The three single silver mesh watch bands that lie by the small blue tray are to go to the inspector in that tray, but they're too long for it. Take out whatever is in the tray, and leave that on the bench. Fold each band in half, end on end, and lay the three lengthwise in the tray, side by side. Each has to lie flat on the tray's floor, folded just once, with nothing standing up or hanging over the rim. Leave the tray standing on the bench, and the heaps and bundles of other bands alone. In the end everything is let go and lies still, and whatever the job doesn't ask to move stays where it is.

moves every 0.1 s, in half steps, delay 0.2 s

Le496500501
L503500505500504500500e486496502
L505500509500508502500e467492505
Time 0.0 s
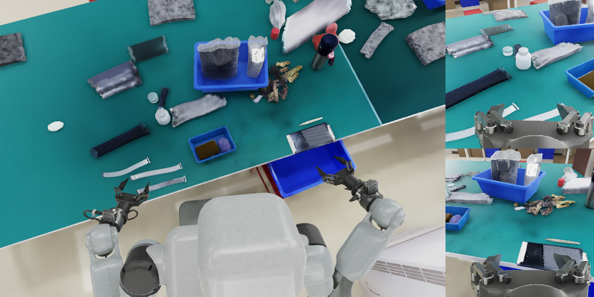C573 R601783328458556571586501551090e584767201 L412786308514558580599499483090e424743164

L508502513500510502500e452486509
L510502516500514502500e439480514
L514504518498516502500e426476520
L515506522498518502500e415470528
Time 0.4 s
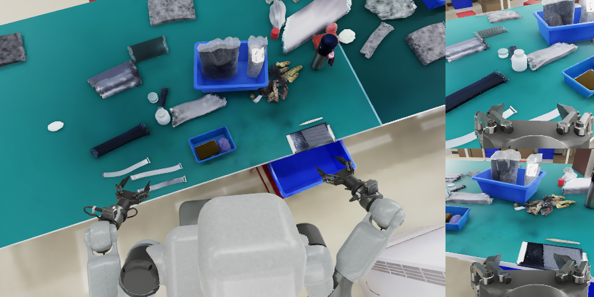C573 R601783328458556571586501551090e584767201 L414785310520557579597500475090e415741166

L519506525498522502500e408464537
L521510525495522503500e402456547
L523510525493522503500e399450556
L527512526492526503500e399444568
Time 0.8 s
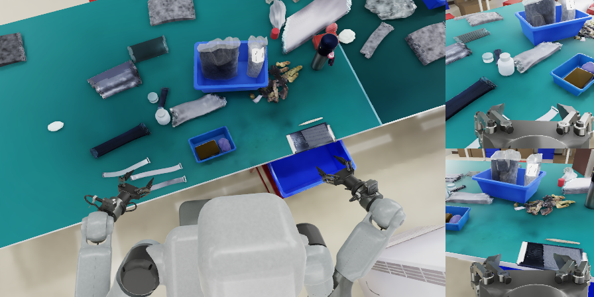C573 R601783328458556571586501551090e584767201 L418786316531559575592501461090e397733174

L526514528492526503500e401438583
L528516528491524505500e408432592
L531520527491524505500e417428603
L534522529489526505500e425424617
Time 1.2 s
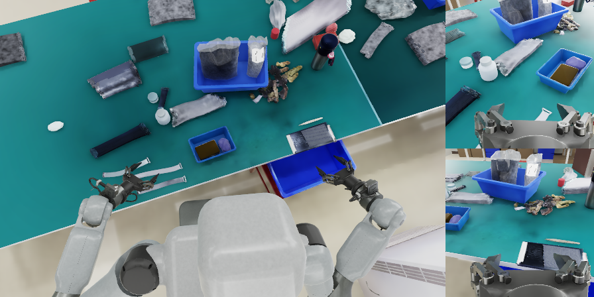C573 R601783328458556571586501551090e584767201 L424788322543564564583500445090e377720191

L532526529489524507500e437424628
L534524531489522508500e451422634
L538528528487522508500e466424641
L540528530489522508500e483426645
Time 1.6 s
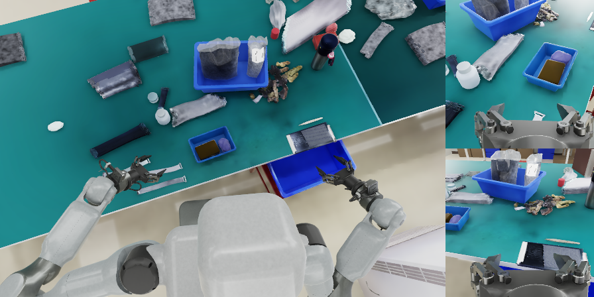C573 R601783328458556571586501551090e584767201 L433791328551570551572498431090e364705217

L542530530490520511500e499432645
L538530532490518513500e514432641
L542528530490518511500e529440639
L542530528492516511500e540446633
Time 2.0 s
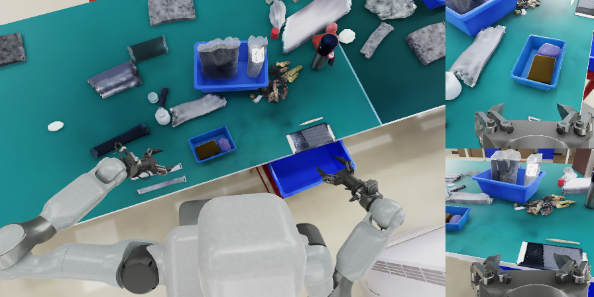C573 R601783328458556571586501551090e584767201 L442797335553576537561496421090e363690246

L543532526494514511500e551452624
L545530525494514511500e560458618
L545528525496514512500e566464606
L545526525498512512500e567472594
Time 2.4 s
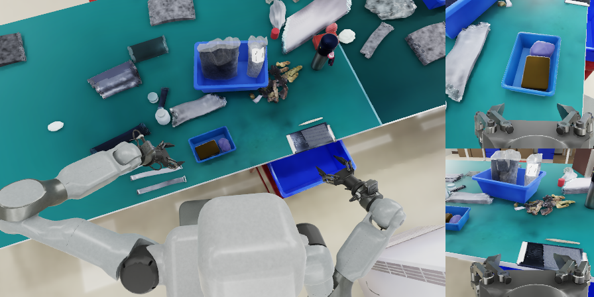C573 R601783328458556571586501551090e584767201 L453802340550582528553496415090e372680273

L542526518497510510500e569478583
L540524516499510508500e566482572
L534522517501508508500e560486559
L531518510499508506500e554490548
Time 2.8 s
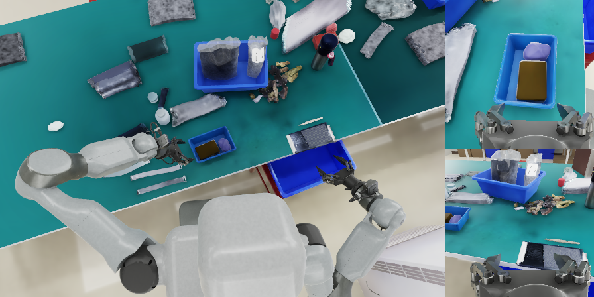C573 R601783328458556571586501551090e584767201 L462807345547585523546498411090e385674291

L525514510499506504500e543492536
L517510507499504504500e531496525
L510506503e518498515
L502504502e507500505
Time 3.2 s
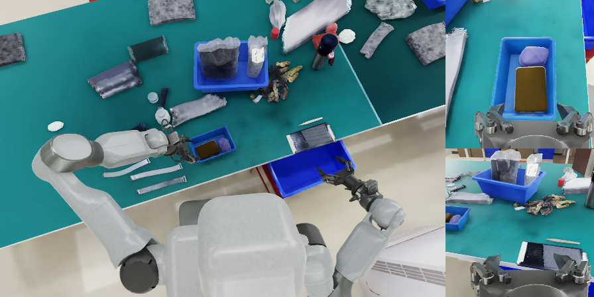C573 R601783328458556571586501551090e584767201 L468810346545587520542499409090e394672299

hold
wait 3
L517518510502500500493
L533534521502500500493
L540540520500502500492
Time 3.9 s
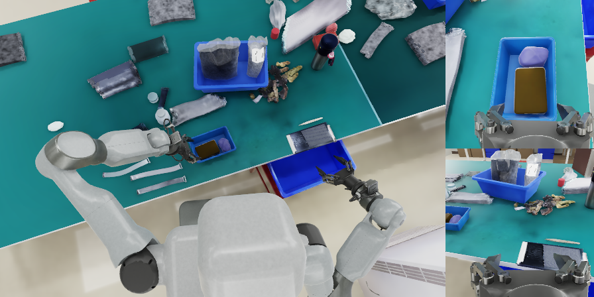C573 R601783328458556571586501551090e584767201 L469812347544587521542500409088e398674302

L533538521500502500495
L526536516
L520536513
L514530514
